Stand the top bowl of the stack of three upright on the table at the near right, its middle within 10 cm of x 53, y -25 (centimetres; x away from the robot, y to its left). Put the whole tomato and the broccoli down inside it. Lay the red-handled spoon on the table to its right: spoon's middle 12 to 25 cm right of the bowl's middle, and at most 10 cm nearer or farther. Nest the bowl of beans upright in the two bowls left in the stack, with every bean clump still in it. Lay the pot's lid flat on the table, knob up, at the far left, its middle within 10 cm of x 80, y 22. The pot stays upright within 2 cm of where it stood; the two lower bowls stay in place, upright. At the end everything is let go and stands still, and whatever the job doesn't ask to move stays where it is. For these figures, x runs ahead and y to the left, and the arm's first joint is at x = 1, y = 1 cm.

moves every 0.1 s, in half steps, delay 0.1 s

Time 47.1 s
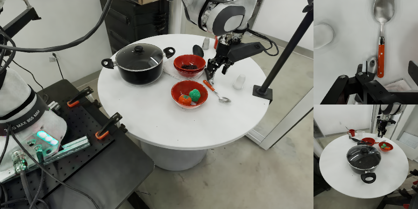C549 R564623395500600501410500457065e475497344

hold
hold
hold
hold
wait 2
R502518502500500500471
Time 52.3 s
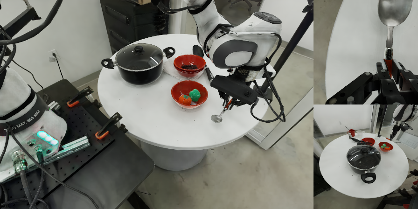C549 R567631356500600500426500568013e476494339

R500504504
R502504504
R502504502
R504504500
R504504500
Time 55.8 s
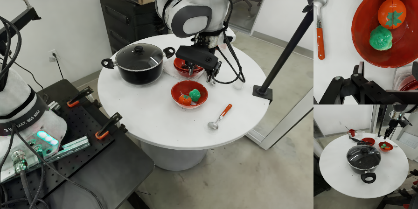C549 R538614384505600508419499559075e457471343

R319420575509490493500
R321420575509490493500
R325422576509490493500
R327424576511492491500
R331426577511490491500
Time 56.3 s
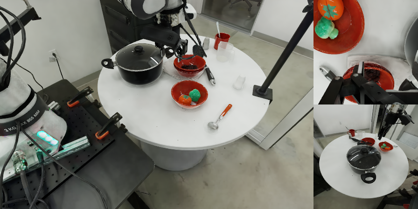C549 R509602404508599515415499553075e440460343

R335430575509490491500
R341434574509490493500
R361444562507492493500
R380454552507492493500
R412472533505494492500
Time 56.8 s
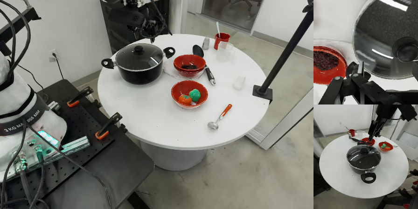C549 R481592423510597522412498547075e426454341

R436486519505496494500
R462496500
R479498490
R488498483
R490496483
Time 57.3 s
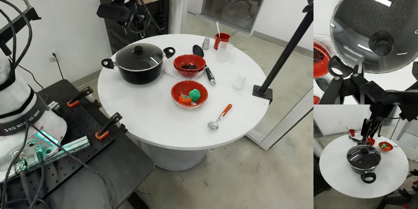C549 R472590429511596525411498545075e422453341

R490496483
R490498483
R492496483
R493494487
R497492492
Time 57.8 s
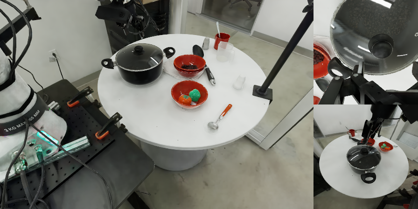C549 R471590428512596525411499545075e422452340

R498494496
hold
hold
hold
R502504502
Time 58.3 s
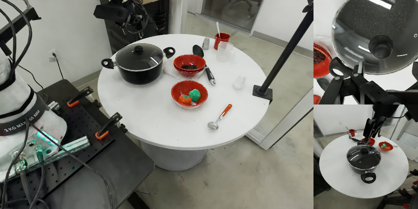C549 R471589427512596525411500545075e421452339

R502504502
R502504502
R502504502
R502504502
R502504502
R502504502
R503524508
R506544515
R511576525
R516602538
R518604540
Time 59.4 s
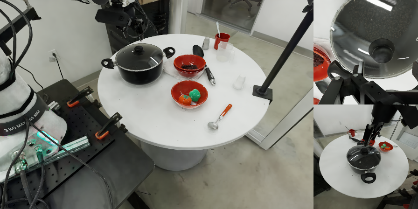C549 R471594427512596525411500545075e423454342

R518596540
R517572534
R515550530
R512526523
R510510519
